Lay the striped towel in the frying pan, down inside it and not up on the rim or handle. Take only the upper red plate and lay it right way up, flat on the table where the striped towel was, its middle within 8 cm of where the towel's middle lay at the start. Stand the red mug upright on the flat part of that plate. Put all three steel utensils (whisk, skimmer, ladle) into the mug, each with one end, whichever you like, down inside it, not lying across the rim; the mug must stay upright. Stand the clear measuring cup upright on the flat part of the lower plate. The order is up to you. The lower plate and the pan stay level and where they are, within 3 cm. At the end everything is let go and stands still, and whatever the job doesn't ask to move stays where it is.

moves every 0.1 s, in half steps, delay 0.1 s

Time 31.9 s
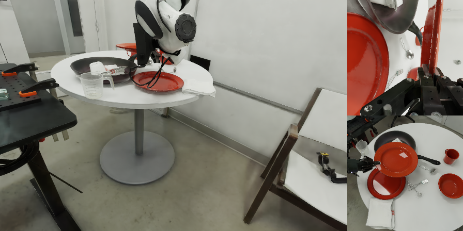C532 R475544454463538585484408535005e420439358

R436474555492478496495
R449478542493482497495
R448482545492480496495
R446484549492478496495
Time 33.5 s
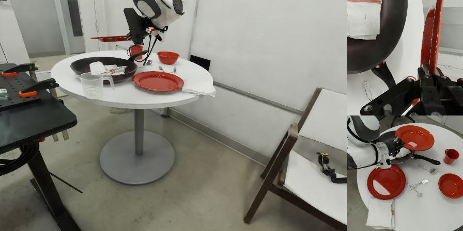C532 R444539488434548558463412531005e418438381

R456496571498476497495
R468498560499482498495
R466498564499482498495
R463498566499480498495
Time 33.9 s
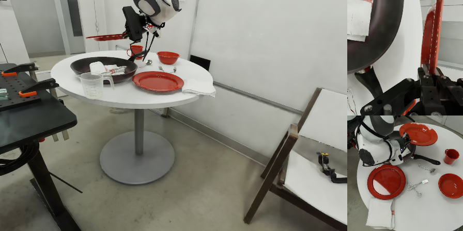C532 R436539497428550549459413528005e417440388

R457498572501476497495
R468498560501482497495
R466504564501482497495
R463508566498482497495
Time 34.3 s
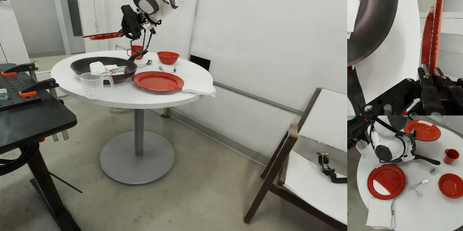C532 R429539505424552540454414524005e416444396

R458512574497480495495
R469512562498484497495
R469526562497488492495
R470538559498492489495
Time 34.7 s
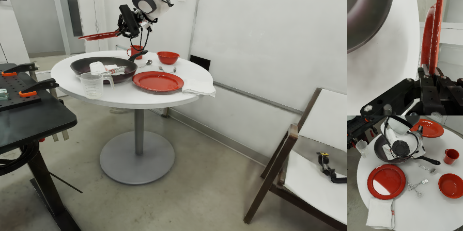C532 R422540514422554532450416521005e415449403

R466550561497494488495
R477542552498496489495
R479552555497500485495
R480560557498502482495
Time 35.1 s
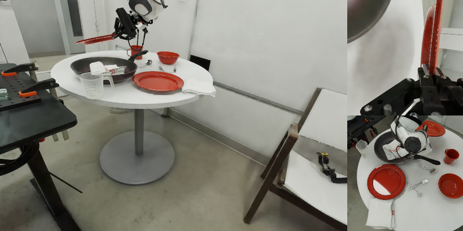C532 R415546521423558527446419521005e412453410

R475570560497502481495
R480554549496502483495
R492566539494502473495
R508578530490502463495
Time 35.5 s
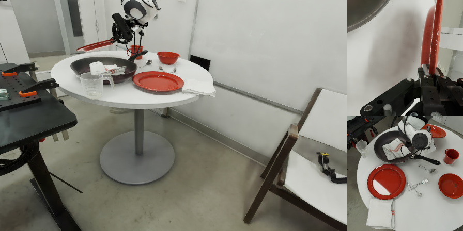C532 R411555527427564524440423523005e409456415

R515560522493502468495
R516564513491502465495
R523568506490502461495
R526564499490502463495
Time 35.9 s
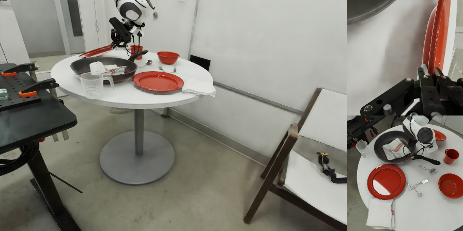C532 R410563530436574522431433526006e406457420

R529576493488502457493
R527580489487502456491
R524578486487500456489
R522572485486500458487
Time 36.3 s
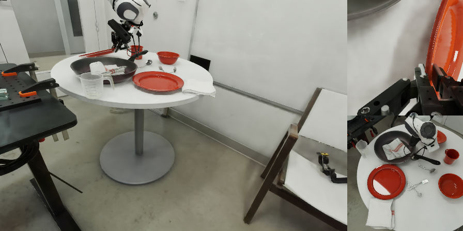C532 R413568530446582519423443529015e403456423

R519564485489498462484
R518558483489498466482
R517554482492498470480
R517550482493498471479
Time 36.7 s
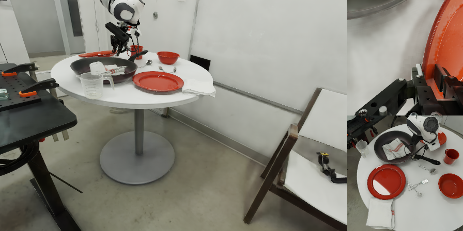C532 R414574531457589515417454532022e399456426

R515550483493498471478
R515548483493498471477
R510542483493498476476
R509534484494498480475
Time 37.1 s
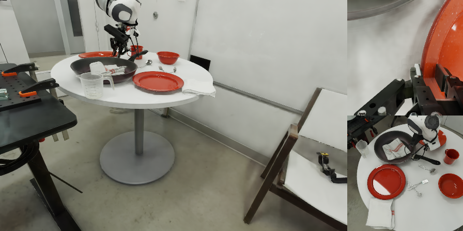C532 R415577530463592512414461533025e397456428

R509528484496498483490
R509524484497498485490
R509524484498498487490
R509524484498498487490
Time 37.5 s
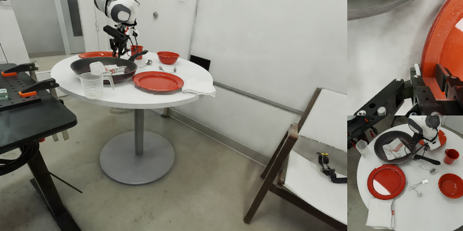C532 R415578530466593511413464533026e396456428

R510520486498498489490
R508512490497500492490
R507504493
R507500496
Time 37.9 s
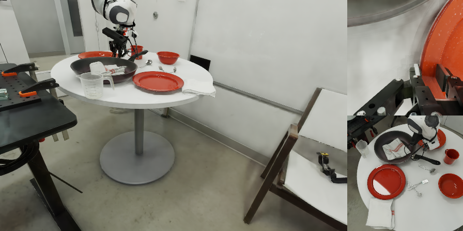C532 R415581529470595510411468533027e395456429

R507498496
R506498498
R503498501
R499496503
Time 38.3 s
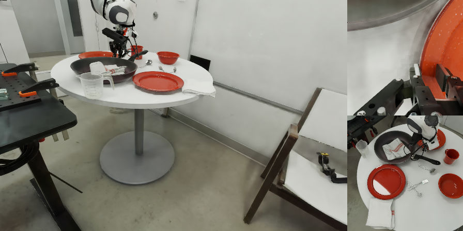C532 R416581528471595510411470533027e394455429

R498496504
R498496504
R498496504
R498496504
R498496504
R498498504
R497498502
R497498502
R497498502
R497498502501500502520
R497496502501500502520
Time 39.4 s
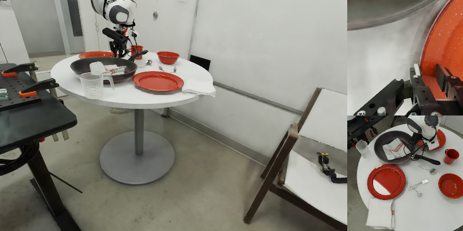C532 R416581528472595510411470533027e394455429

R498494501501500502520
R498494501501500502516
R498492501501500502508
R498490501
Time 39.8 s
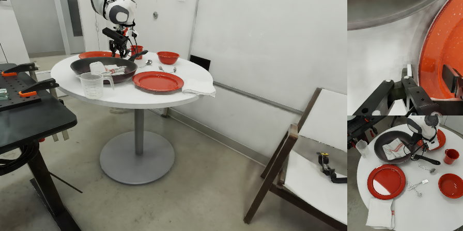C532 R416581528472595510411470533046e394455429

R508462497
R516434494
R532404508501498502491
R541382518499498503491
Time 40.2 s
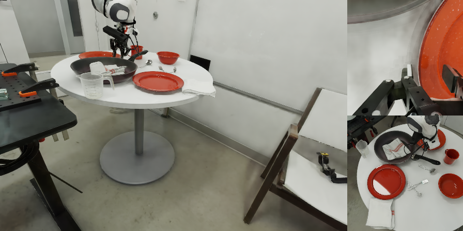C532 R419577529473596511411471534045e394453428

R553382539503500493494
R562392560506500484500
R567410571507502471500
R569422577509502463500
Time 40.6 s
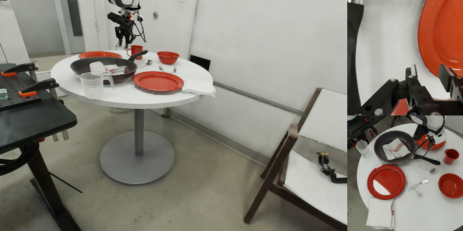C532 R428560535478596515409474534037e393448427

R564438577509502463500
R563450578510502464500
R561462572509502470500
R561486570508502476500
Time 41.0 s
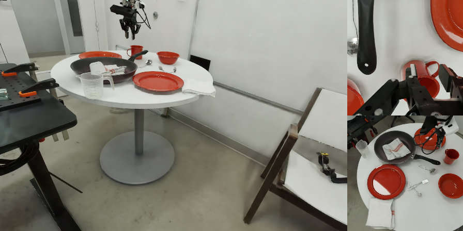C532 R436548545496598520407490534037e389448430

R559508566507500481500
R554522562504500485500
R547528555502500489500
R537526548502500492500
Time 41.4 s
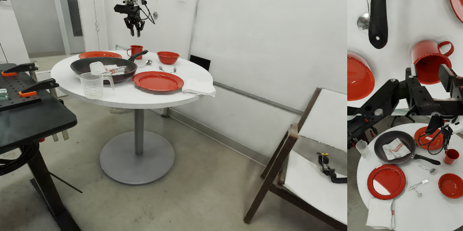C532 R444546553506597523406497535037e388455433

R530524540
R524522532
R520520525
R517520522
